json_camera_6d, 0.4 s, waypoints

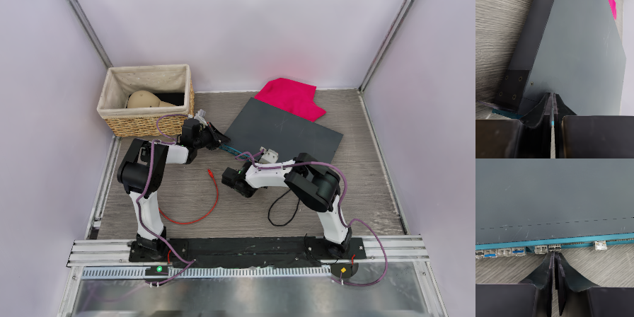R 115 48 1025, 52 -43 74, 83 48 -29, 0. L -46 -84 1081, 63 -36 68, 58 -36 -73, 0. Camera 951, -3 -50 -87
{"right": {"position": [0.115, 0.048, 1.025], "rotation": [0.229, -0.761, -0.607, 0.825, 0.482, -0.294], "gripper": 0.000}, "left": {"position": [-0.046, -0.084, 1.081], "rotation": [-0.510, -0.860, 0.014, 0.584, -0.358, -0.729], "gripper": 0.000}}

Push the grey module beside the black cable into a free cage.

{"right": {"position": [0.103, 0.061, 0.998], "rotation": [0.201, -0.776, -0.598, 0.857, 0.435, -0.276], "gripper": 0.000}, "left": {"position": [-0.053, -0.100, 1.046], "rotation": [-0.506, -0.862, 0.021, 0.602, -0.371, -0.707], "gripper": 0.000}}
